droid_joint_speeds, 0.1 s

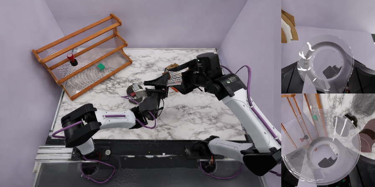R joints 25 68 75 -48 -2 89, 291 -123 286, 66 35 -67, -60 -29 -75, 79. L joints -68 97 52 53 -54 -94, 288 -84 276, 97 -24 9, -4 20 98, 69. Camera -112 44 852, 49 -1 -87, -1 -100 0

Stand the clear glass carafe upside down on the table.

[0.00, 0.00, 0.00, 0.00, -0.01, 0.00, 0.58, 0.00, 0.00, 0.00, 0.00, 0.00, 0.00, 0.61]
